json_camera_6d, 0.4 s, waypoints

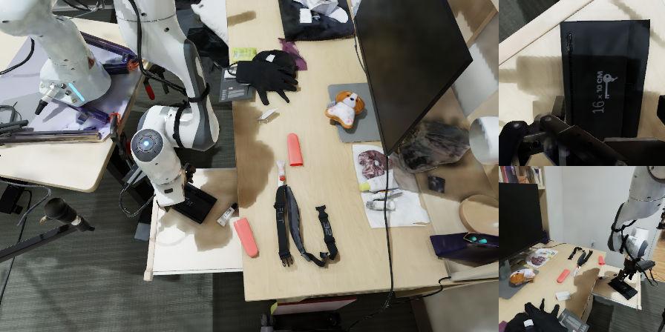R -209 87 993, 2 38 92, 50 -80 32, 88. Camera 919, 0 -45 -89
{"arm": {"position": [-0.209, 0.087, 0.993], "rotation": [-0.863, -0.460, 0.208, 0.504, -0.801, 0.323], "gripper": 0.088}}

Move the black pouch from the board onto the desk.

{"arm": {"position": [-0.208, 0.105, 1.002], "rotation": [-0.871, -0.441, 0.219, 0.492, -0.793, 0.360], "gripper": 0.088}}
